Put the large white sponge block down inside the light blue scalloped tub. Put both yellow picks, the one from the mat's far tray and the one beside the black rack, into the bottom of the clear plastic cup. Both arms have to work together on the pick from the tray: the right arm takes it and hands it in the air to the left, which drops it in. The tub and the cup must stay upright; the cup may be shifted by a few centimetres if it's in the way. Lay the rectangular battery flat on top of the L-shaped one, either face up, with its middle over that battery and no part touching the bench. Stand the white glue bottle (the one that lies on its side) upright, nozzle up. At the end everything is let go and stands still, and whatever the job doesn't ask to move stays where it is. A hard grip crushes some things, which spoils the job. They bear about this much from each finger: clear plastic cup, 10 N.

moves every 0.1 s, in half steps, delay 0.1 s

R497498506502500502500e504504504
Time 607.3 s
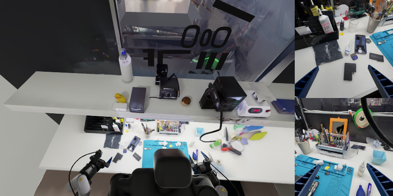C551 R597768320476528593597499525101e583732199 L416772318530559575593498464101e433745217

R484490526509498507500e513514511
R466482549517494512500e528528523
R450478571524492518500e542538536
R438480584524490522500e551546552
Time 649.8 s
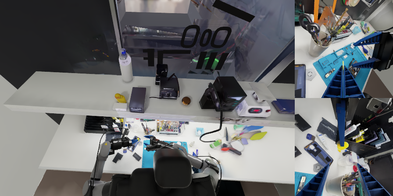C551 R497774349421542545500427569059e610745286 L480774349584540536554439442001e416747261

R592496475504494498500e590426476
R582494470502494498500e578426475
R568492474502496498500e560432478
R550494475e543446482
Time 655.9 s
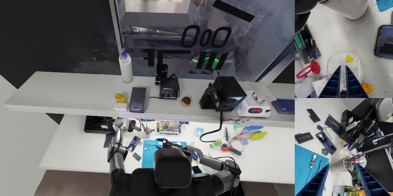C551 R518772343420542542496425566059e630727280 L468810396536590525466538414009e447732314

L496478496
L487474495
L487484495
L489482495
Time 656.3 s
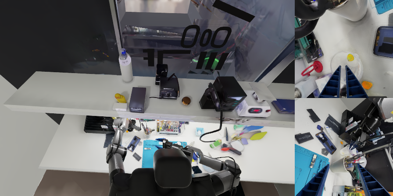C551 R518772343420542542496425566059e630727280 L468806396536590526466538414009e444733313

L489476493
L487472495
L491484495
L496494496
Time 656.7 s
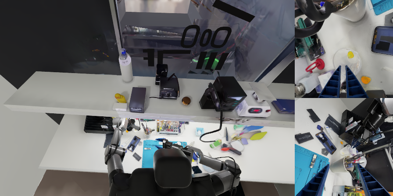C551 R518772343420542542496425566059e630727280 L466801395536590526466538414009e442733312

L496500496e486496497
L496500498e488494497
L492502499
hold
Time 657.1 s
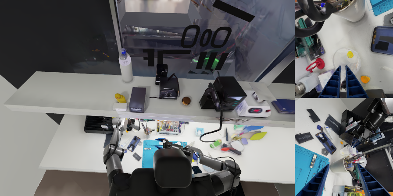C551 R518772343420542542496425566059e630727280 L466801395536590526466538414009e440732311

hold
hold
hold
hold
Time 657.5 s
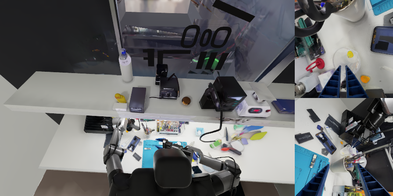C551 R518772343420542542496425566059e630727280 L466801394536590525466538414009e440732311

hold
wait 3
L502500502502500500500e498502496
L507498507506498495500e493506493
L511496513509496491500e487510487
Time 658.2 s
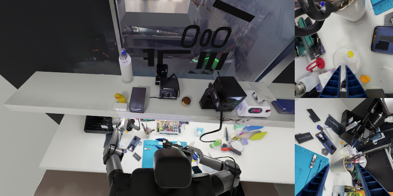C551 R518772343420542542496425566059e630727280 L467801395537589527467540414009e439733310

L516494519515492485500e480514482
L520492520518490480500e476518474
L524490516518488476500e471520469
L525484514519486470500e468520463
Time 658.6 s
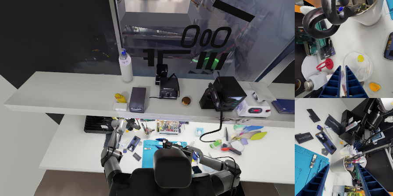C551 R518772343420542542496425566059e630727280 L471798400547578541480554418009e435736305

L525480510519484466500e466522457
L522478502517482464500e464520453
L520474494514478461500e461520449
L513474485510474459500e461518443
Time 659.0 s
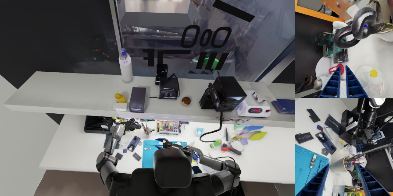C551 R518772343420542542496425566059e630727280 L476792402559556558509567426009e427740296

L504478476506472457500e460514439
L495484470500470456500e462510439
L483494465494466456500e464508439
L474502460492464459500e466504439
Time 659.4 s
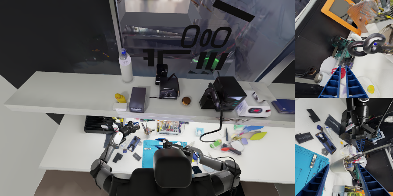C551 R518772343420542542496425566059e630727280 L475787397558536573547559434009e420742284

L466514455488464461500e468500441
L459526452483462463500e473498442
L455536448479462468500e475494446
L457540446479466472500e477492452
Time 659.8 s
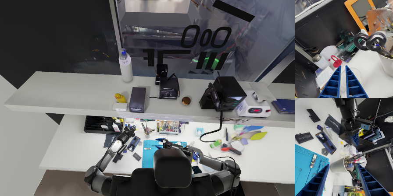C551 R518772343420542542496425566059e630727280 L467790389544530585578535447009e414742273

L457546446478468476500e484494455
L461544447480472482500e486494461
L468538453483478486500e487492469
L477530464487484489500e492494479
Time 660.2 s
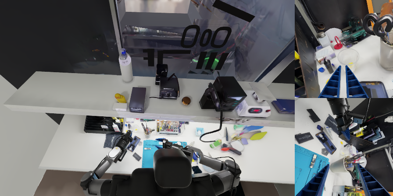C551 R518772343420542542496425566059e630727280 L458799379531537588591516462009e411741266

L488518479491490495500e495496488
L497508490e498498496
hold
hold
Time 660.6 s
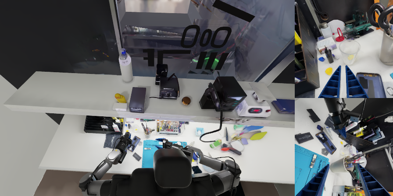C551 R518772343420542542496425566059e630727280 L456801376528539588593512465009e410740264

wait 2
L498500504500498500500e502504502
L490504519500490500500e507508513
L480510540498480500500e515512531
L477518552494474501500e523514548
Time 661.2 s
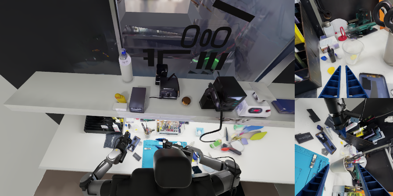C551 R518772343420542542496425566059e630727280 L453803380521541589595512472009e411741267

L475528555488470505500e528514560
L477536550483468508500e533510569
L482542540477470510500e537506573
L488544527473474513500e541502573
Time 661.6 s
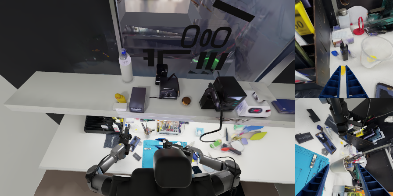C551 R518772343420542542496425566059e630727280 L446811388497553585598516494009e417743279

L495542513469476513500e541498571
L502534502469482515500e540494565
L506524495473488515500e535490555
L507516493479492510500e528490542
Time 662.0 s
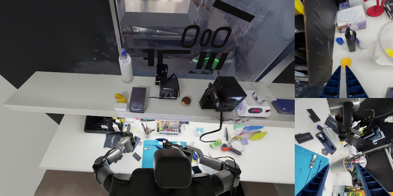C551 R518772343420542542496425566059e630727280 L444820388478569569596527503009e424742291

L508508497486496505500e518494524
L506502501e509498511
L504500502
L504498502
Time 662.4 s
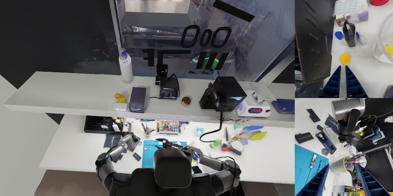C551 R518772343420542542496425566059e630727280 L445821388475572565596529504009e427741295

L504498502
L504498502
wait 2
L501506506500500500491
L499510508500500500491
L497510510
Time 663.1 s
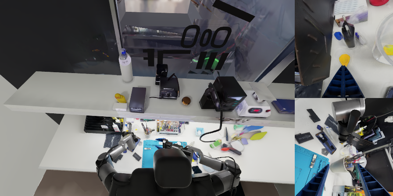C551 R518772343420542542496425566059e630727280 L445822388475572564596529504000e428741296

L497510510
L499508508
L499508506
L499506506
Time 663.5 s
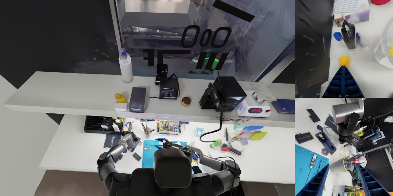C551 R518772343420542542496425566059e630727280 L444823390475572564596529504000e429742297

L499506506
L499506506
L499504506
L498504504
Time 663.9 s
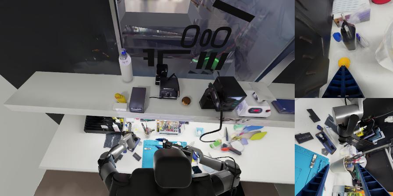C551 R518772343420542542496425566059e630727280 L444824391475572564596529504000e431742297

L500504504
L498506504
L499506506
L499506506
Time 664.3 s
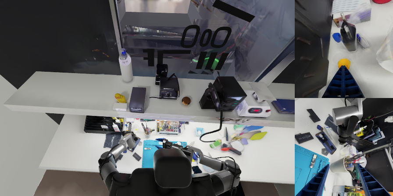C551 R518772343420542542496425566059e630727280 L444825392475572564596529504000e432742298

L501504506
L498504504
L498504504
L498506504
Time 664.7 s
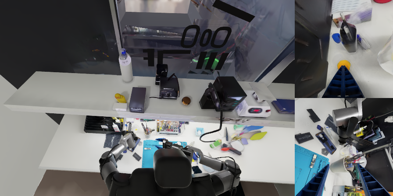C551 R518772343420542542496425566059e630727280 L444826393475572565596529504000e433743298

L500504504
hold
hold
L500504498
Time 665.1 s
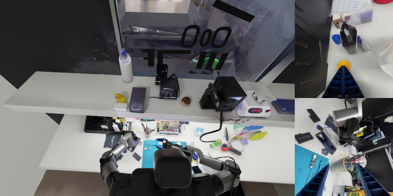C551 R518772343420542542496425566059e630727280 L444826394475572565596529504000e433743299

L500504498
L500502498
L500502496
hold
L500502498
L498502498
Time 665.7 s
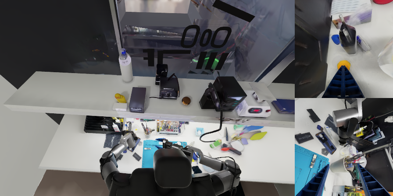C551 R518772343420542542496425566059e630727280 L444826394476572565596529504000e433743299

L498502498
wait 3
L503502494
L507502487
L509502485
L509502487
L509502489
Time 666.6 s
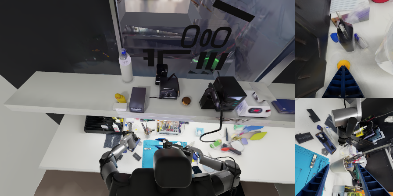C551 R518772343420542542496425566059e630727280 L445826392475572565596529504000e433743298

L509502491
L507502491
L507502491
L507502491
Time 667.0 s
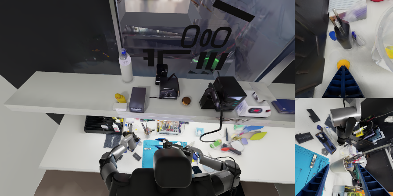C551 R518772343420542542496425566059e630727280 L446826390475572565596529504000e432744297

L507502493
L507502493
L507502493
L507504491
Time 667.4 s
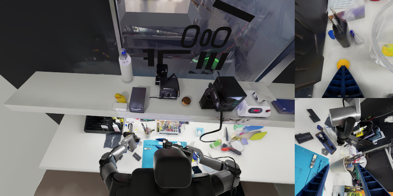C551 R518772343420542542496425566059e630727280 L447826389475572565595529504000e432744297

L507504491
L507502491
L509504491
L507504493
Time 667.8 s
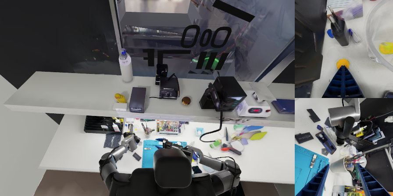C551 R518772343420542542496425566059e630727280 L448826388475572565595529504000e432744296

L507504491
L509504491
L507504493
L506504495
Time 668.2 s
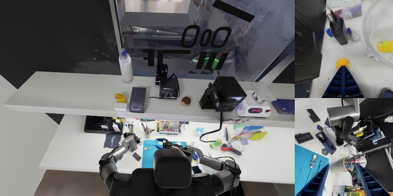C551 R518772343420542542496425566059e630727280 L449826388475572565595530504000e432745296

L506504495
L506502495
L506504495
L506504497
L504502498
L504502498
L504504498
L504504498
L504502498
L504502498
L504504498
L504504498
L506492495
L505482493
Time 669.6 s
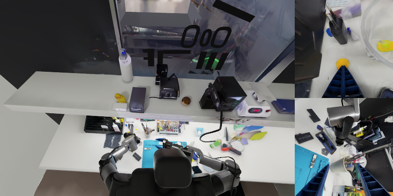C551 R518772343420542542496425566059e630727280 L449826387475572564596529504000e432744295

L502484498
L499488506
L499492508
L499492508
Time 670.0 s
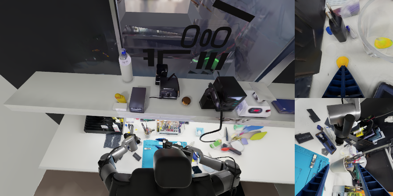C551 R518772343420542542496425566059e630727280 L449825386476573564596529503000e431744295

L499492508
L501494506
L500496504
hold
hold
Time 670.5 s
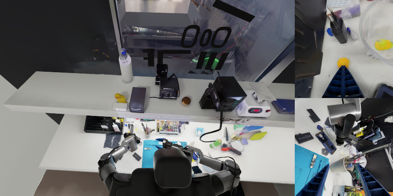C551 R518772343420542542496425566059e630727280 L449825386475572564596529504000e430745294

L504498496501492490500e497506490
L509492487503474466500e489516471
L504486480503458447500e486524453
L495484484504464457500e488520459
L495494490502484482500e494510478
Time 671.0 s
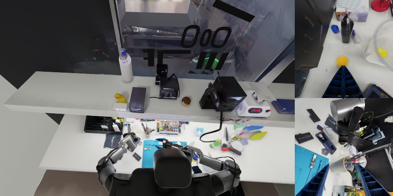C551 R518772343420542542496425566059e630727280 L450821385482576562597502526000e429747290

L499504494
L502504496
L502504496
L502504496
L502504498
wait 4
L500504504500502500538
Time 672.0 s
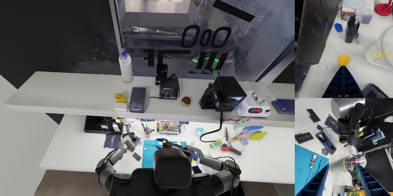C551 R518772343420542542496425566059e630727280 L450821384483576562596500527000e428748288

L499508508500506500538
L497508510500506500526
L495508511500506500507
L495506511
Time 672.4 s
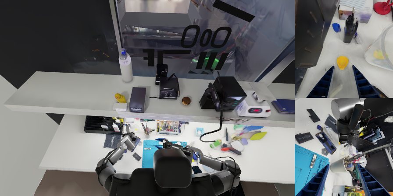C551 R518772343420542542496425566059e630727280 L450823386486577563597499523037e428747289

L495504509500504502500
L499502506
L498504504
L498506504500504500500
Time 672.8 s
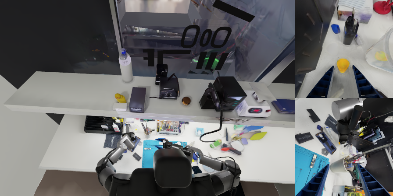C551 R518772343420542542496425566059e630727280 L449824387486576563598500522037e428747289

L500506504
L498504504
L496504504500502502500
L500506504
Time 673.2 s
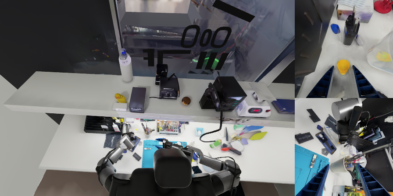C551 R518772343420542542496425566059e630727280 L449825388487577563598500520037e429747290

L500506504500504500500
L501504506
L498504504
L498504504500502502500
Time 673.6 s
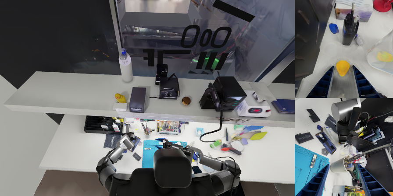C551 R518772343420542542496425566059e630727280 L448827388488577563598499519037e429747290

L500506504
L500504504500504502500
L500504502
hold
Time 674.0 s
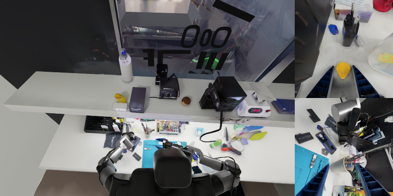C551 R518772343420542542496425566059e630727280 L449827389489576564599500517037e430747291

hold
L500504498
L500504498
L500502496
L500502496
L500502496
L498502498
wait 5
L500502498498500500486
L500502498498500500486
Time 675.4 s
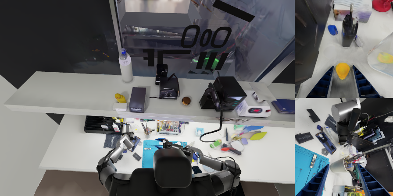C551 R518772343420542542496425566059e630727280 L448827389489576564599500516032e430747291

L502502498500500498492
L502502498500500498495
L500502498500500500495
L500502498500500500495
